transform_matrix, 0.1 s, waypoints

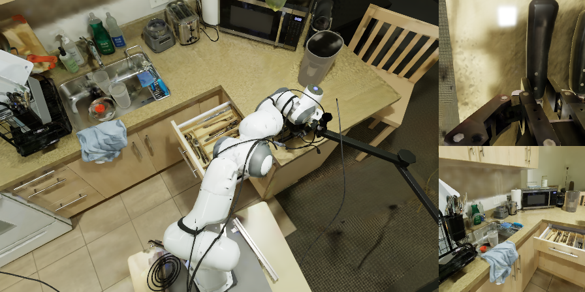R 373 -639 36, -5 7 -100, 99 12 -4, 23. Camera -143 -4 1306, 42 -18 -89, -39 -92 0
matrix: -0.121 0.992 -0.045 0.373 0.990 0.124 0.071 -0.639 0.076 -0.036 -0.996 0.036; gripper: 0.023

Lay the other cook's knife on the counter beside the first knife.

matrix: -0.123 0.992 -0.040 0.375 0.991 0.125 0.046 -0.647 0.051 -0.034 -0.998 0.024; gripper: 0.004
